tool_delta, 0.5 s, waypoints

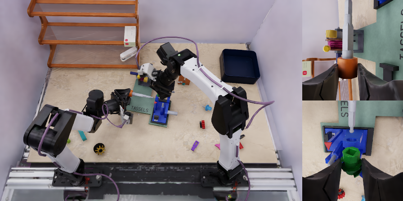R 55 826 490, -45 90 -1, 17 10 98, 32. L -92 863 509, 83 26 50, -7 93 -36, 30. Camera 966, 1 88 48, 100 -1 0

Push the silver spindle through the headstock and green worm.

R492498506501498501468 L500500500500500500470
